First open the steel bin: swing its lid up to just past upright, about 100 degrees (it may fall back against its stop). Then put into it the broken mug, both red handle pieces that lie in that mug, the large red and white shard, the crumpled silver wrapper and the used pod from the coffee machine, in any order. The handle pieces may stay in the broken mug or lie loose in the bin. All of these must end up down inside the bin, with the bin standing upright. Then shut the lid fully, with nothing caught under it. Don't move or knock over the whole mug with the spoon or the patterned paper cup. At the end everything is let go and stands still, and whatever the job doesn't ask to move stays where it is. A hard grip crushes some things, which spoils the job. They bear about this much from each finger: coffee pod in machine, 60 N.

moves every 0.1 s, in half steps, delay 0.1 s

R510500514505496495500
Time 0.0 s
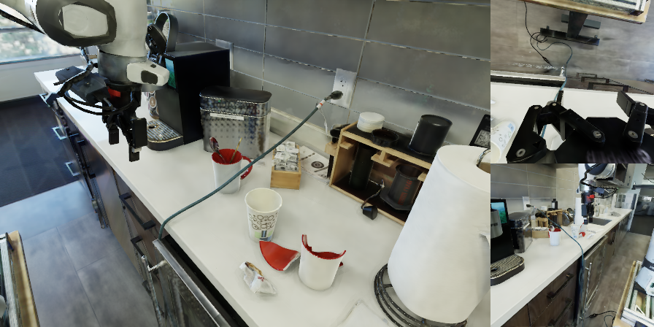C533 R432590384483598492427493568088e357487315

R520498530510492491500
R543498559520486482494
R557498584529482476494
R573500611534478472480
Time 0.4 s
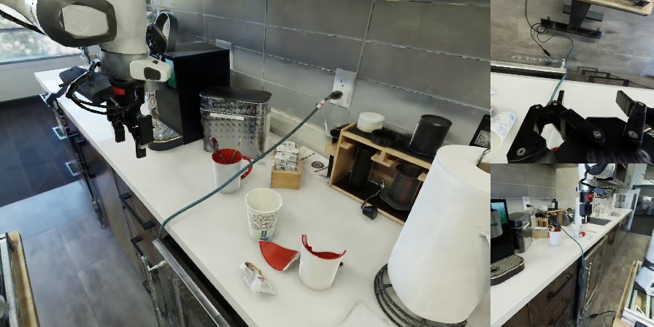C533 R437589389490599497424494565084e358486315

R581500625536478474484
R587502634537478476469
R595502638537478476479
R602500643538478478463
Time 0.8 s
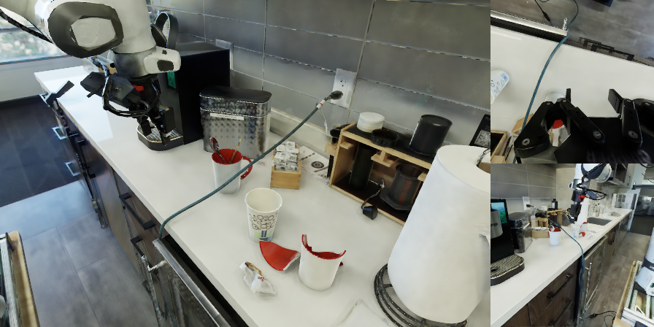C533 R448589405505599515417496556062e362486319

R604500644536478478470
R607500645536478478463
R610500649536478478473
R606498644536480478473
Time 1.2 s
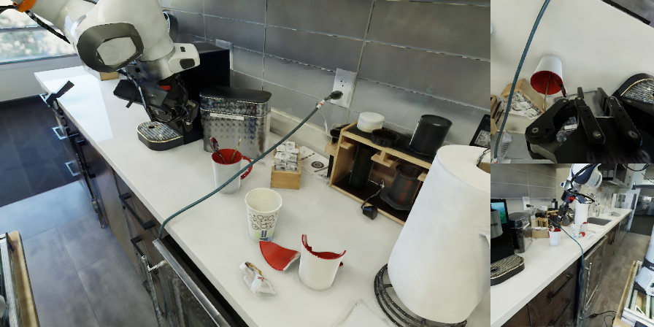C533 R462589425514593534412496547024e372487328

R603498640534480479482
R596498628532482481490
R587496618530484482500
R575494602527486485500
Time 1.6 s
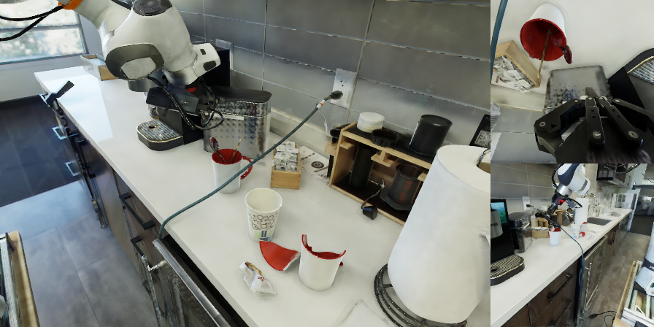C533 R474589442519584551408497538001e381490339

R565492590523488486500
R552490573518490489500
R546490558514492490500
R535490538511496493500
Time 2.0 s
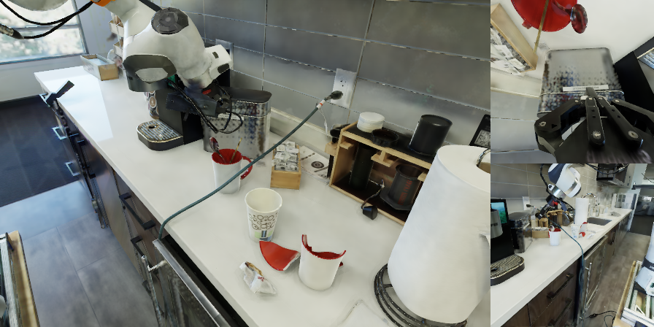C533 R481589453520577561406498533000e387493347

R526490526507498494500
R519492518505498495500
R514490515505498495500
R514492513505500497500
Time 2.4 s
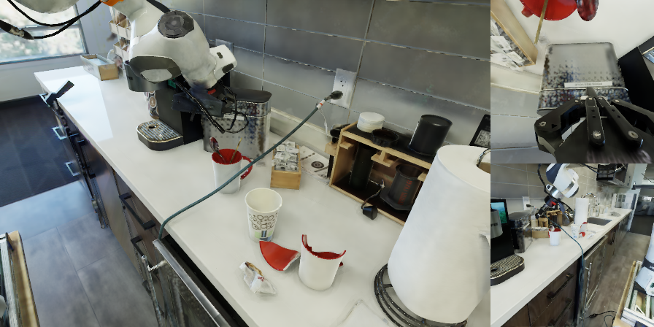C533 R483589455520576562405499531000e389495349

R514492513
R513494511
R510498508
R505500505
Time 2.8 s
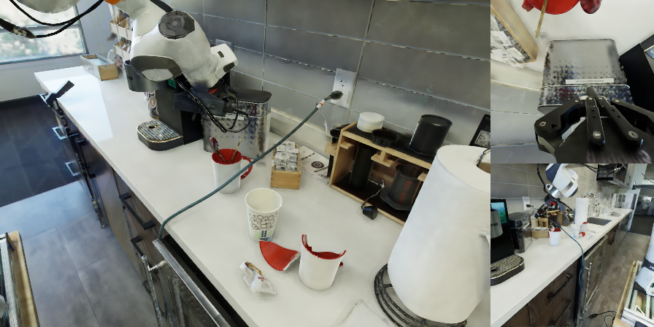C533 R485588457521574564405499531000e390495349

hold
hold
hold
hold
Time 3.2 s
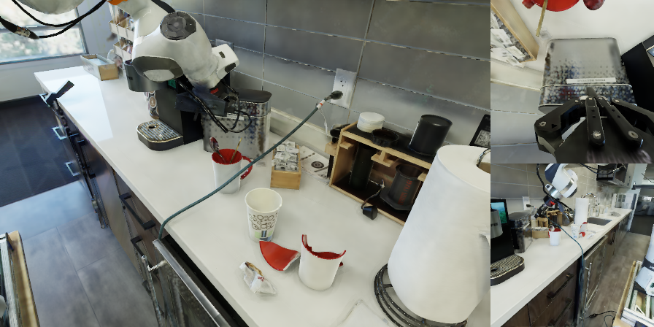C533 R485588457521574564405500531000e391496350

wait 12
R501506512500498500500
R505514528
R508522545498496501500
R514532562498494501500
R519530565
R521524563
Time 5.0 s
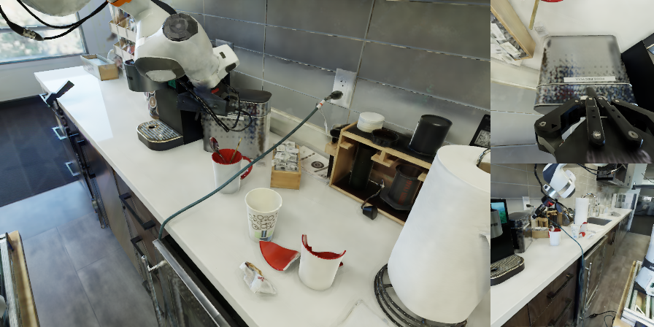C533 R485590461520574565405499530000e392497352

R518514553
R516506543
R513504532
R510506520
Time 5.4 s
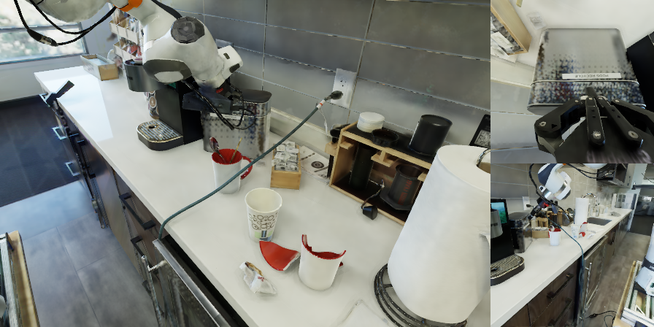C533 R487591468520573565404500529000e395500356

R506508515
R505510511
R504510509
R504510509
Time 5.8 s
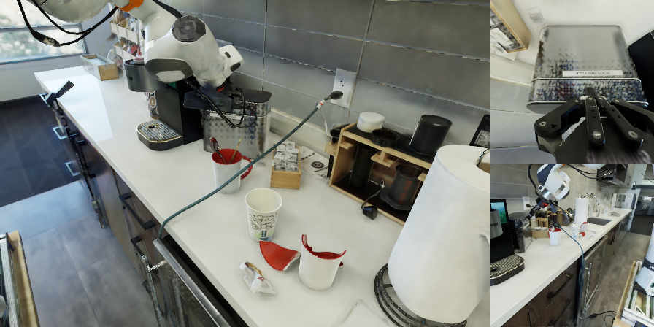C533 R487590469520573565404500529000e395501357

R502510508
R502508506
R501504504
hold
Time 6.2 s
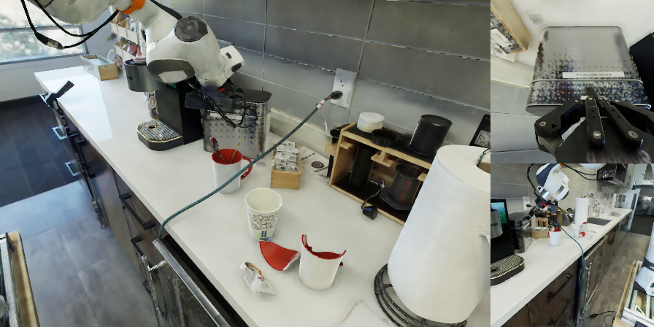C533 R488592470519574564404500529000e396501358

hold
hold
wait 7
R501486502
R501476502
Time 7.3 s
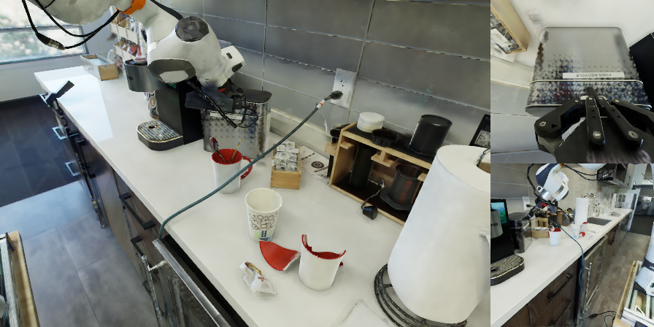C533 R488592470519575564404500529000e396501358

R501466502
R500458500
R499450504
R500444508
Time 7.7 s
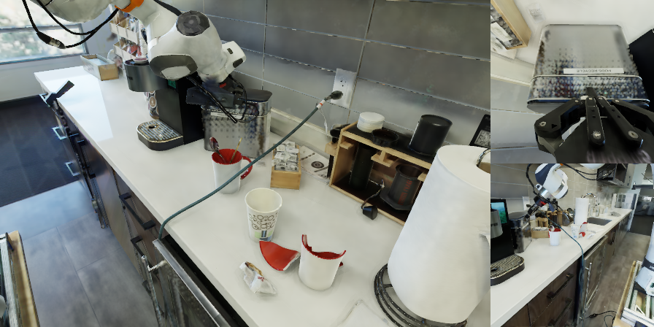C533 R489589471519575564404500529000e396501358

R502436516
R504436522
R507432527502502499500
R511430534502504499500
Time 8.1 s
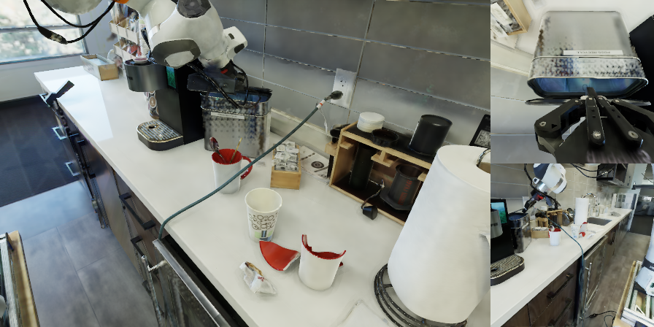C533 R490579476520574564404500529000e395501358

R514432546502506499500
R521436555502506501500
R526450566502506501500
R534462572502506499500
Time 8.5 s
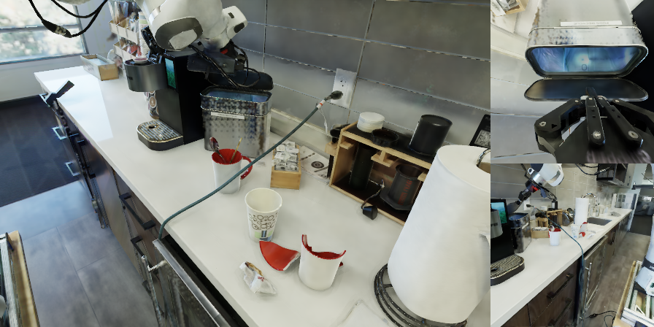C533 R490567483522572566405500531000e395502360

R536478575
R539490577502504499500
R537500569
R537506563
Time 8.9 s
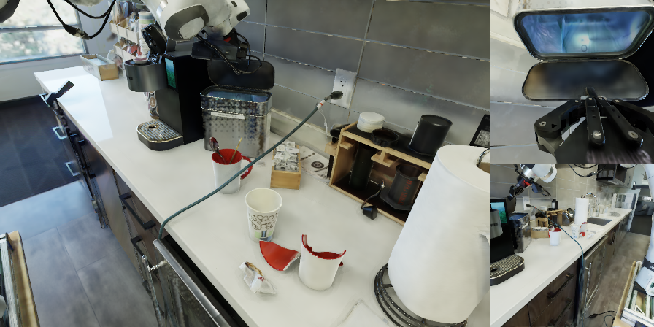C533 R493562494523571566406500533000e397508367

R534508549500504500500
R531506539
R527506522
R521504509
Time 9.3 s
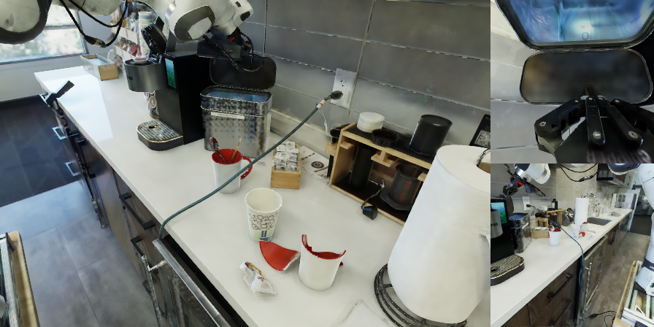C533 R495563502524571567406500534000e400514372

R516504500
R515502496
R513504494
R513504494
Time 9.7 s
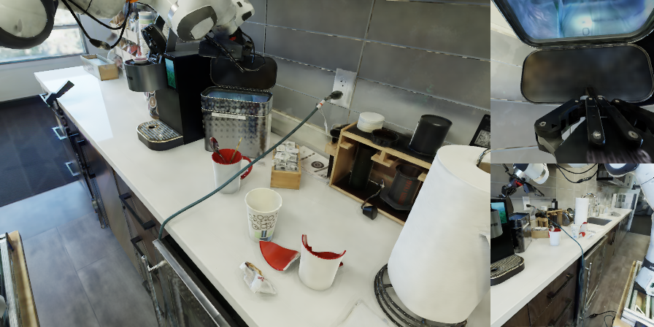C533 R496563504524571567406500534000e401516374

R511504495
R509504494
R505504495
R503502495
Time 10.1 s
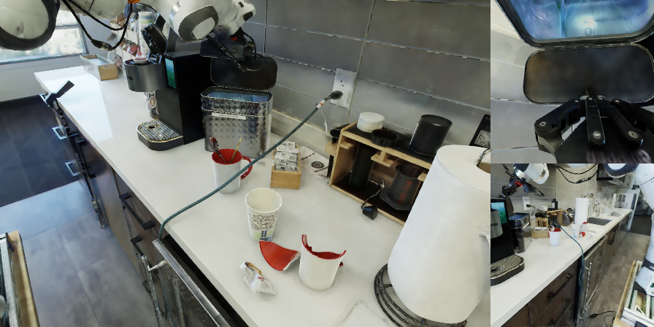C533 R498563503525571566406500535000e401517374

hold
hold
hold
hold
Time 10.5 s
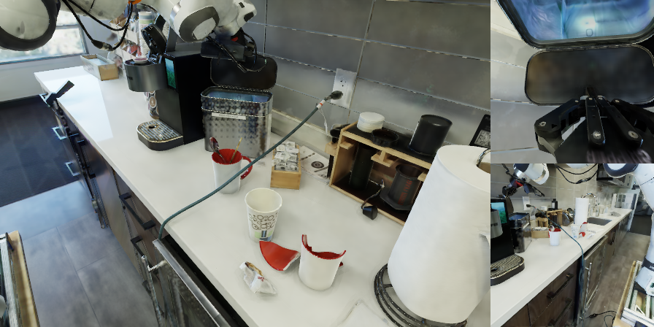C533 R498563503525571566406500535000e402517374

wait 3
R492498479
R487498460
R488506414498498501500
R487514373496496499500
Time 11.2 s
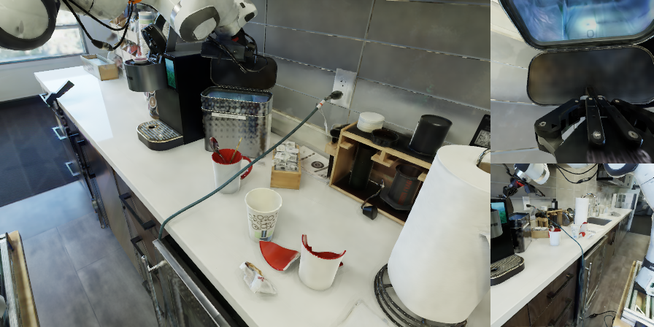C533 R499563501524571566406500535000e402516373

R497526339492494500500
R502536320488492501500
R506544312486492504500
R504548313486490504500
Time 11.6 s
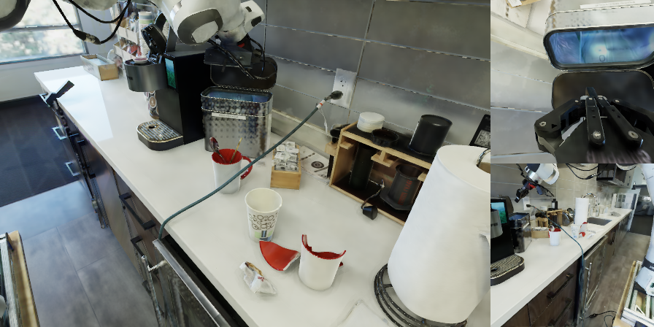C533 R504567482524575562406502534000e401508364

R501550318485490506500
R500550320485490504500
R499548324485490504514
R501546324485490504507
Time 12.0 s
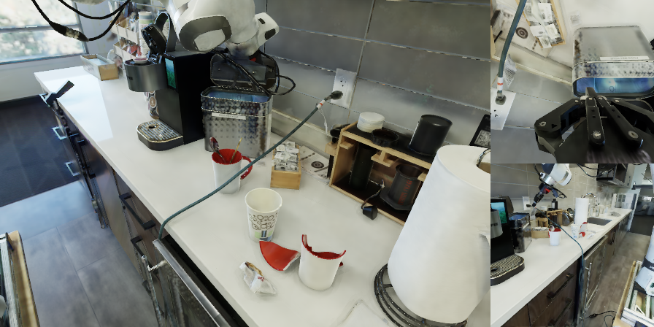C533 R509574456521581555405503531001e400502354

R503546323485488504511
R505546323482488503500
R505546323482488501515
R505546325480488501510
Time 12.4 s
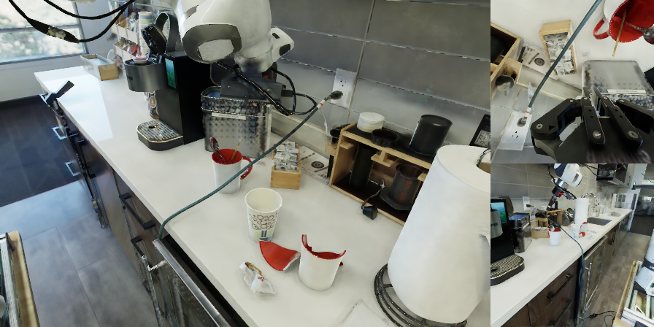C533 R514581430517586548404504526013e400498347

R506546327480488501514
R506544329482488501506
R509544330484488500508
R511544330484488500500
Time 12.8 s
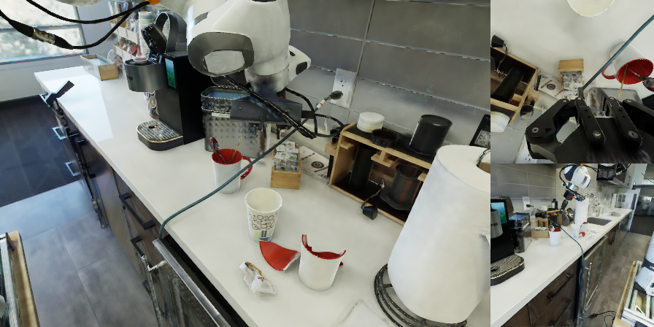C533 R519588405514591539403506522028e401497342

R511544332484488500500
R514546335483490498500
R516548341485490498500
R519550344485490500500
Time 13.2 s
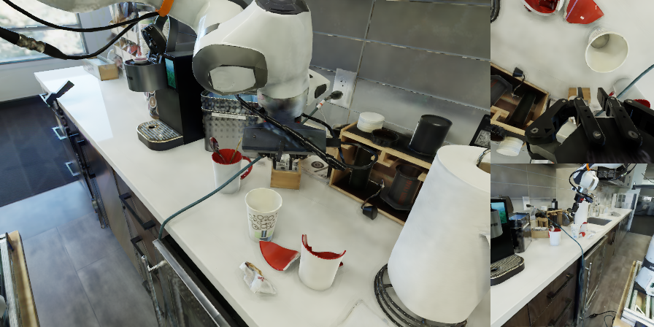C533 R524593379513594531402507517030e403497337

R518550357487490499500
R519546369487490499500
R519540392489490499500
R518532410492490500500
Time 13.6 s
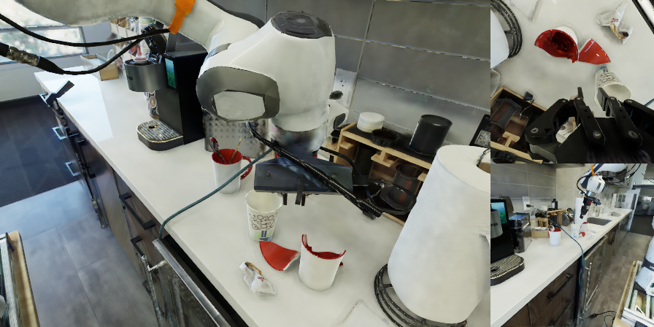C533 R527600356512596525401509514030e406499334

R516524434494492500500
R515518448496494499500
R510512468498494499500
R504508484
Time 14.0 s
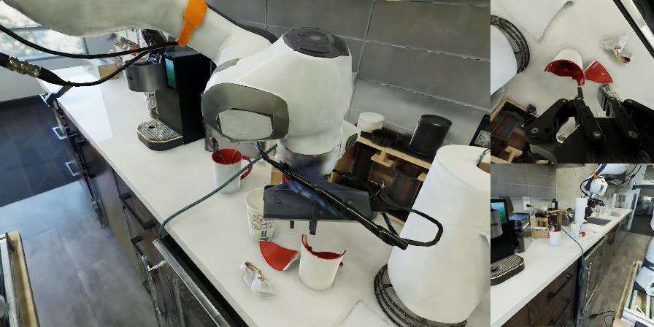C533 R530603346511597522401509511030e409500333

R502504493
R501504498
hold
R499504498
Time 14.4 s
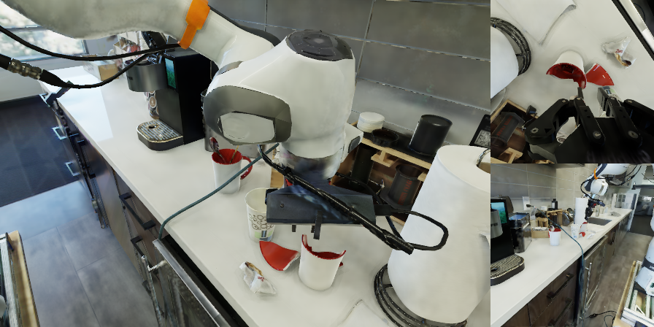C533 R530604345511597521401509510030e409501333

R499504498
hold
hold
hold
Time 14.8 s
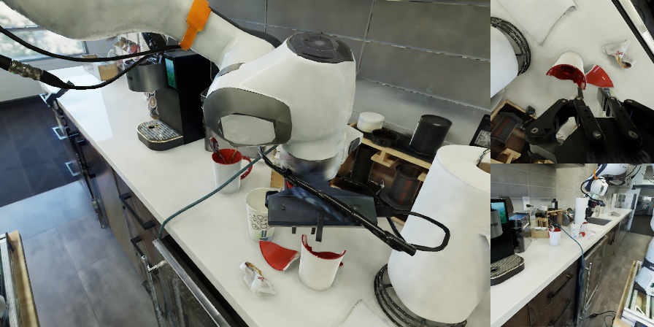C533 R530604344511597521401509509030e410501333

R499498504
R499498504
R499498504
R499498504
R499498504
hold
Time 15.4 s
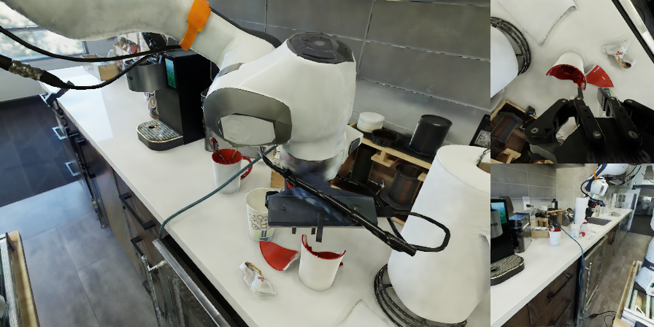C533 R530604344511597521401509509030e410501333

hold
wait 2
R502518501
R505534503500498500500
R508558506
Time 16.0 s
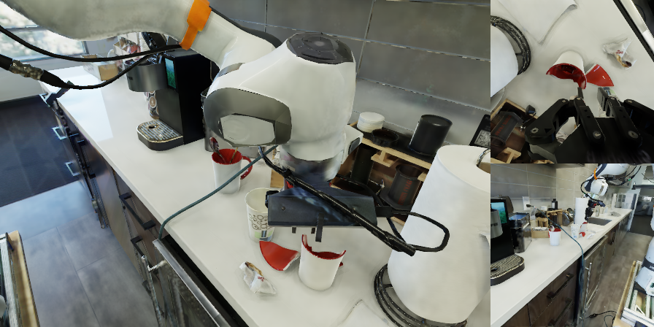C533 R530604344511597522401509509030e410501333

R510574508
R515578510
R516576514
R516560512
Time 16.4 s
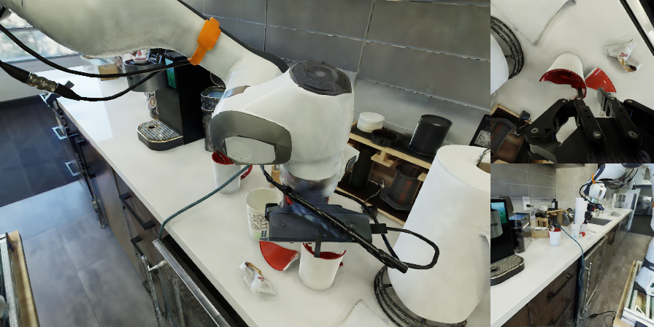C533 R530613345509597522401508508030e413504335

R515546510
R514526505
R513512503
R513504501501500496469
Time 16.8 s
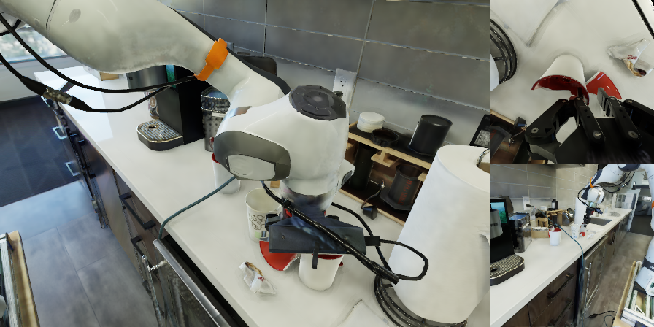C533 R530620347509597522401507508030e416506336

R513502501501500496469
R510502499501500496472
R506504498499500498483
R503504497500500500492
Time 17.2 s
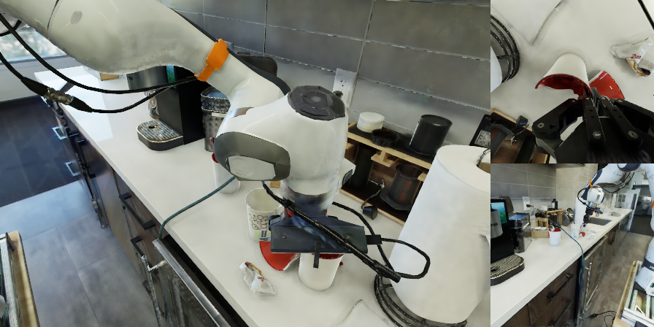C533 R532620347511597522401509508007e417506336

R501504498500500500493
R499504498500500500493
R499504498
R499504498
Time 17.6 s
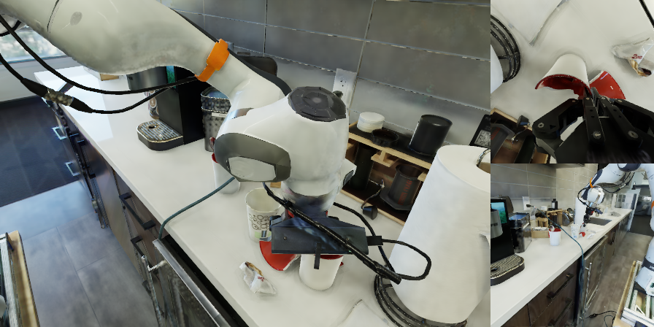C533 R532620347511597522401509508007e417507335

R499504498
R500504500
R502492499
R504478499
R516462500
R529444501
R529432501
R523426500
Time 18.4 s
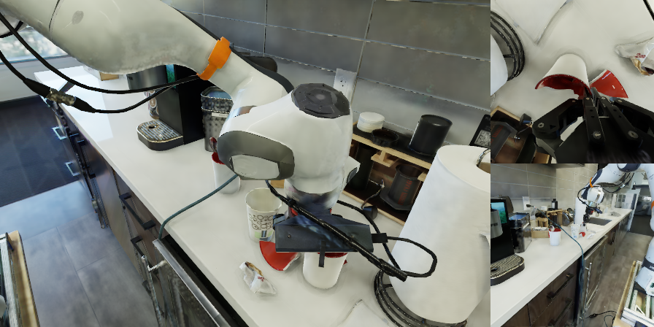C533 R534618347512597523401510508007e417507335

R514434496
R505444497
R498456494497502505493
R495466495495502505493
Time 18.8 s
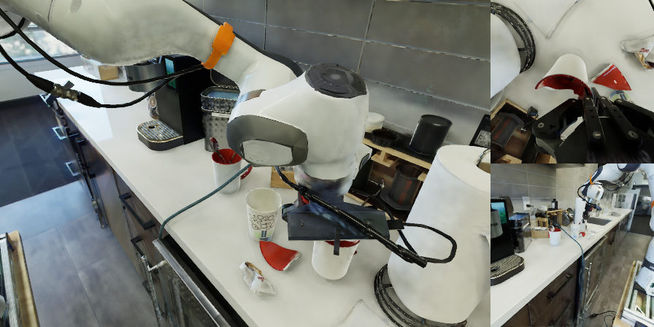C533 R538612348513596524401511507007e417507335

R492470494495502505493
R492472494497504505493
R493472496497504505493
R493472496497504505493
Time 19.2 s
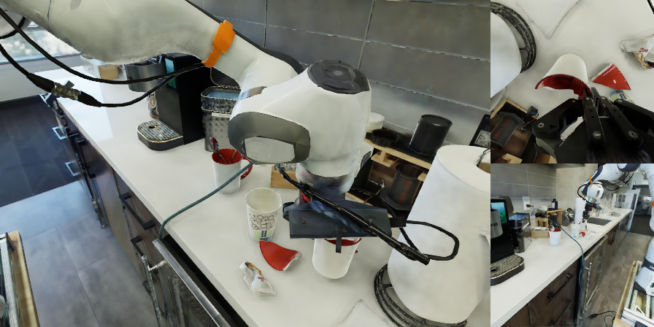C533 R538611348512597523401511507007e417507335

R495474495
R495480497
R494486500
R492492502
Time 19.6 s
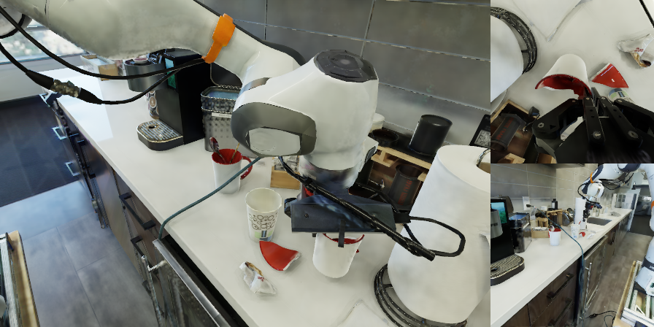C533 R538609347511597522401509508007e417507335

R493498504
R495502503
R494504502
R496504499
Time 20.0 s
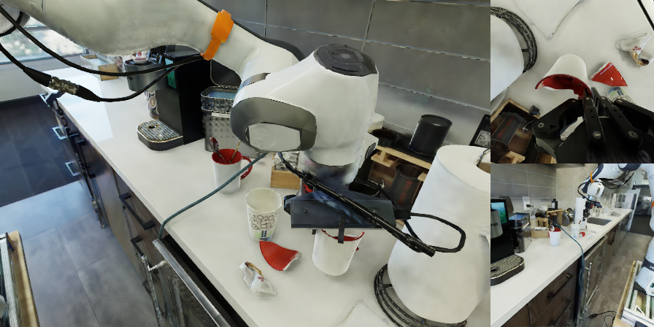C533 R537608347510597522401509508007e417506335

R496504499
R496504499
hold
hold
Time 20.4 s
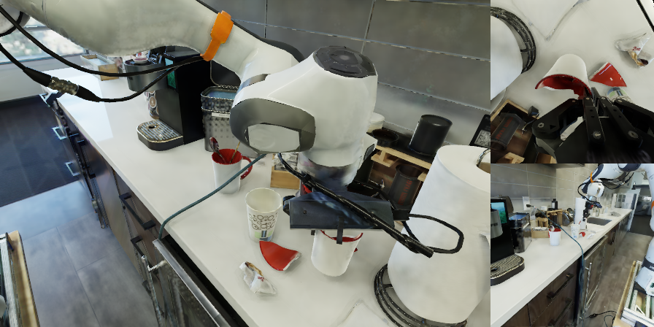C533 R537608347510597522401508508007e417506335

hold
hold
hold
hold
hold
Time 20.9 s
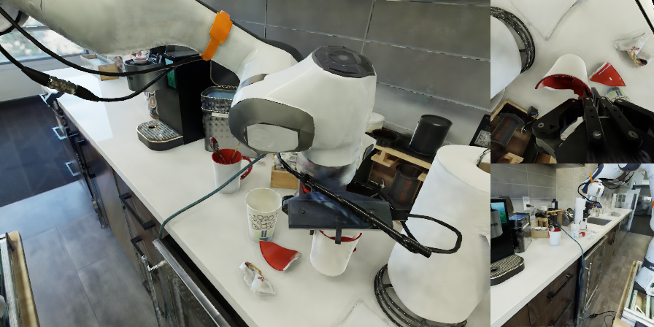C533 R537608347510597522401508508007e416506335

hold
hold
hold
hold
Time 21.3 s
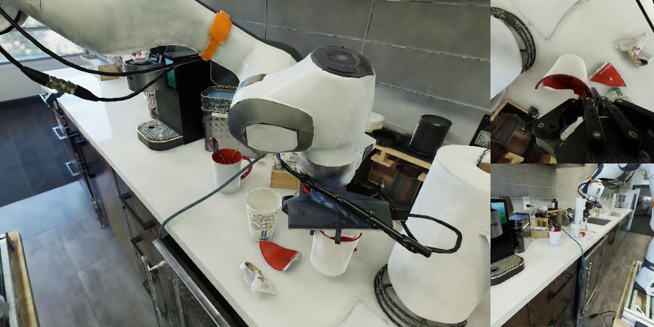C533 R537608347510597522401509508007e416506335

hold
R494486518501500498493
R488470534503502495493
R475442569506506492493
R461416595508510490493
R448398617509514487493
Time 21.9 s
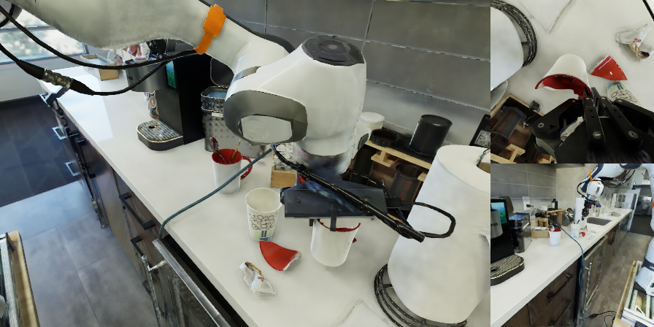C533 R536604353514596523401512509007e413504335

R439388628511514487493
R433388631511514487493
R431394630510514489493
R433400630508514490493
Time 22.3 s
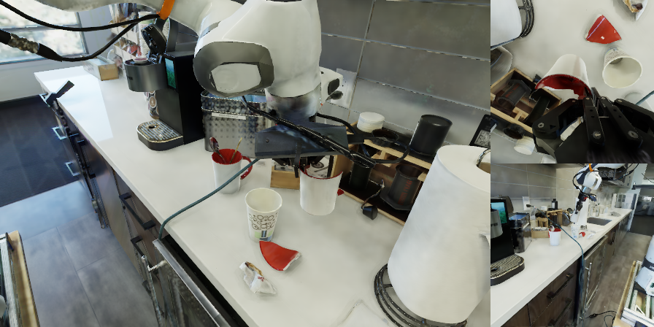C533 R530588373522594526403518516007e401496336

R435406629508514490493
R438410632508514490493
R440414632508514490493
R440418634506512490493
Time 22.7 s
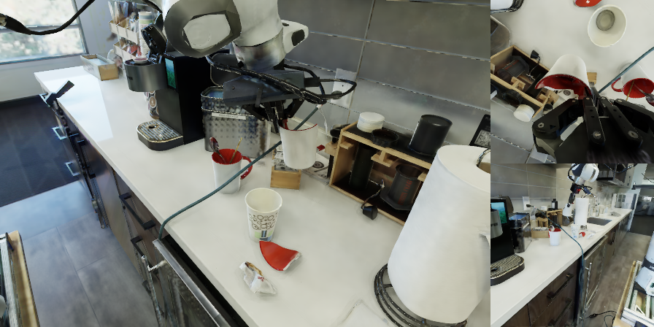C533 R520573394529591528405523522007e391492335

R443420635506512492493
R444430641504512493493
R448438646504512493493
R456452654504512493493
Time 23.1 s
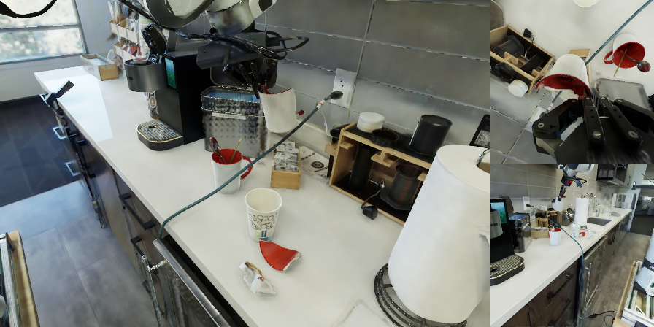C533 R509561415534589530408526528007e385490336

R460462662502512493493
R468480668502512493493
R473494673501510496493
R481512677501510496493
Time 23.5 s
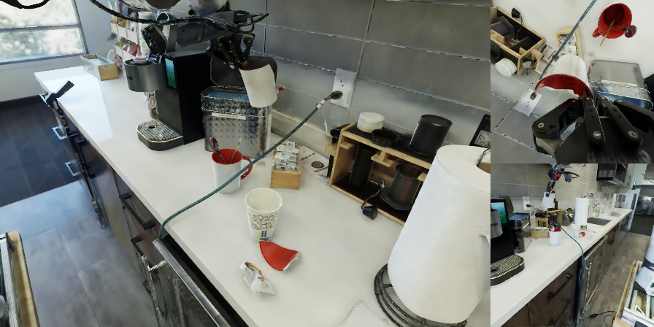C533 R498555438539587530410529532007e384491340

R483524678499510496493
R486534680497512497493
R486536680498512499493
R490536664498510499493
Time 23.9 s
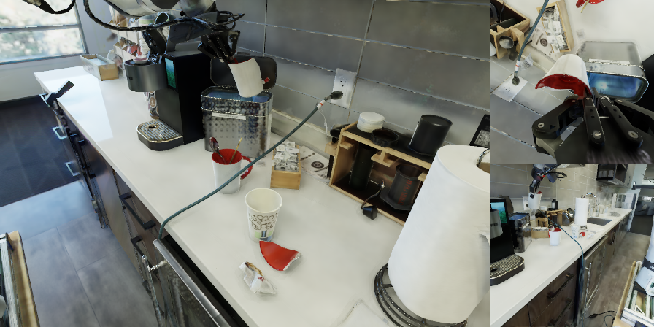C533 R490558463542586530411531535007e388495351

R496532648496510499493
R510544609494508502493
R521556579492508502493
R532574550489506505493
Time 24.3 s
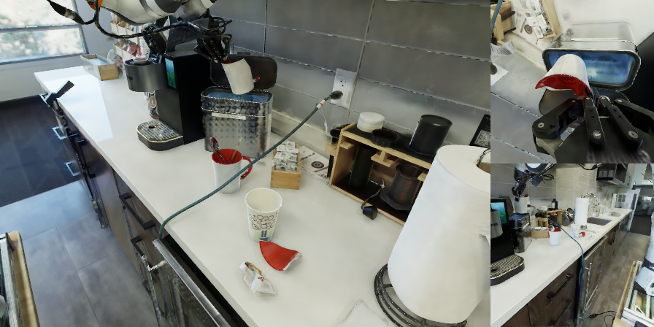C533 R484564483542586529412530537007e392503363

R537584531487506507493
R535590524487504507493
R534594520488504509493
R534594518489502511493
